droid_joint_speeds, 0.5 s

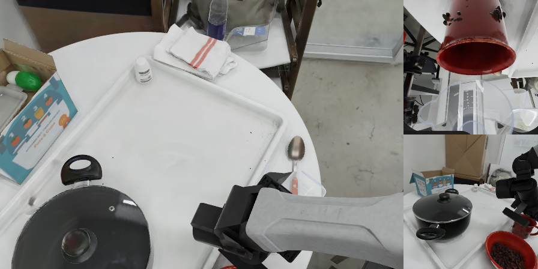R joints 8 104 62 -70 45 -61, 244 -116 163, -16 -73 -66, 98 -21 0, 69. Camera 268 206 776, 27 -45 -85, -85 -52 0

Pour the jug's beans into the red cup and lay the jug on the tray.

[0.04, 0.04, 0.00, -0.01, 0.03, 0.03, 0.40]
